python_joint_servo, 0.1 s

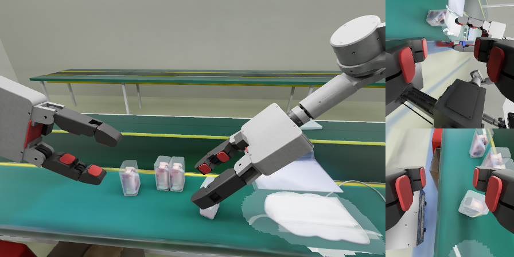R joints 51 97 -67 -62 35 -62 104, 525 -20 207, 8 71 -70, 99 -10 1, 106. L joints -162 -61 98 -73 -102 114 -53, 515 228 300, 0 -88 -47, 1 -47 88, 106. Torso joints 376. Base. Head 0 26. Camera 124 2 579, 90 0 -45, 0 -100 -1
right.servo_j([0.891, 1.691, -1.166, -1.076, 0.612, -1.081, 1.810])
right.gripper.move(0.106)
left.servo_j([-2.830, -1.059, 1.715, -1.265, -1.787, 1.985, -0.917])
left.gripper.move(0.106)
torso.move(0.376)
base.move(0.000, 0.000, 0.000)
head.move(0.000, 0.459)

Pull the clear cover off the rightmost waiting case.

base.move(0.010, 0.001, 0.000)
